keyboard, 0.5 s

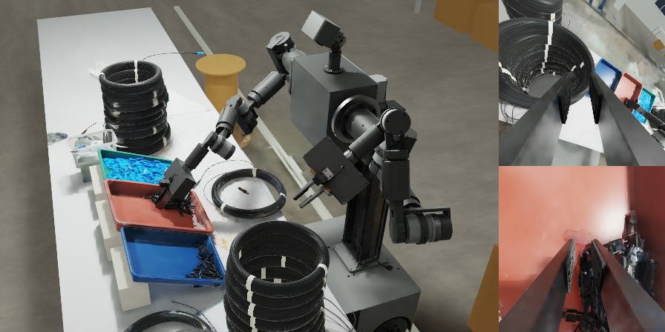R -321 1206 1523, -62 73 -29, -33 9 94, 17. L 132 855 1094, -73 64 -23, -59 -43 68, 18. Camera 1274, 0 56 83, 100 0 0

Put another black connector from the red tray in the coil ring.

R> a1 s1 x2 L> x1
